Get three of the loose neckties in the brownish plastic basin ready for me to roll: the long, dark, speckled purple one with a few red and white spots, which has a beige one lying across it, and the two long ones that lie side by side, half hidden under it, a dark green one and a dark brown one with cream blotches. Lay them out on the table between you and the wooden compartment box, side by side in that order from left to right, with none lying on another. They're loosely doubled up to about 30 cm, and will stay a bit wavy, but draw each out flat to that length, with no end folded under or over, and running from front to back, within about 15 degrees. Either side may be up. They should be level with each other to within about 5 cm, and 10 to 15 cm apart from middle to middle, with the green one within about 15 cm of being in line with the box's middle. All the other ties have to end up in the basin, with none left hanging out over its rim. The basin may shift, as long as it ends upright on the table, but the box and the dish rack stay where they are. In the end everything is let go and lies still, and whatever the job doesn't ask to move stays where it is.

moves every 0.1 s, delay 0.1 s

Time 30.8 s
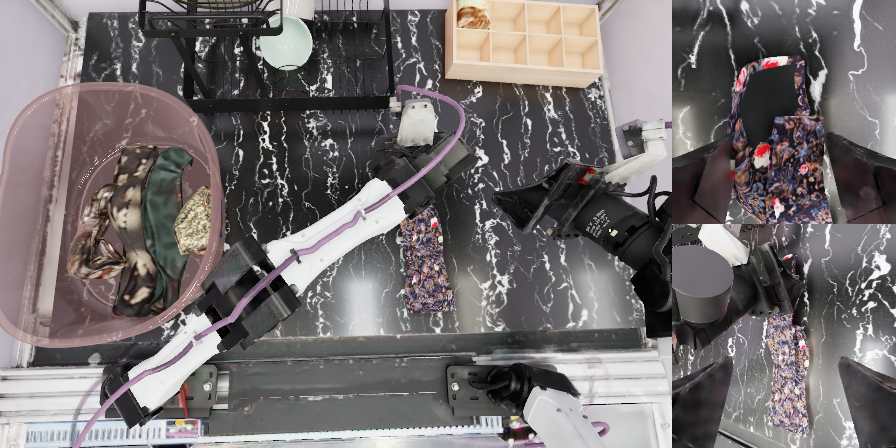C579 R570627289459556572586549512087 L541673315512575565599484501069

L498502499
L498502499
L498502499
L498502499
L498502499
L498502499
L498502499
L498502499
L499502499
L498502499500499500519
L498502499500499500519
L498502499500499500519
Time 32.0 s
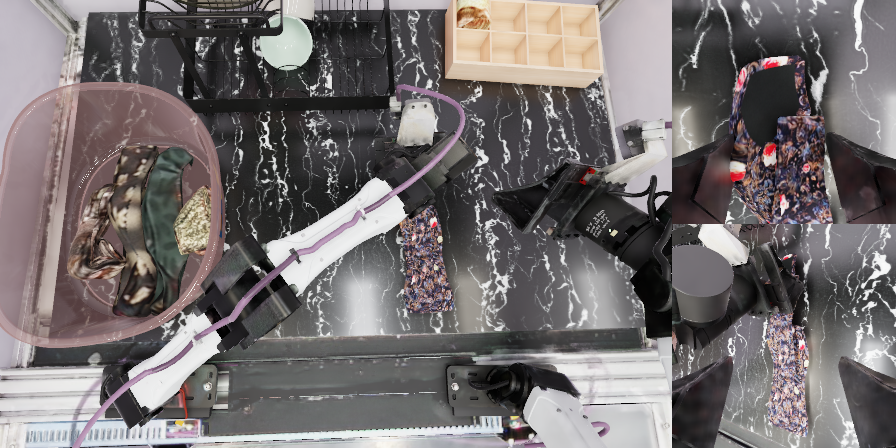C579 R570627289459556572586549512087 L541673315512575565599484501076

L500500500500500500500
hold
hold
hold
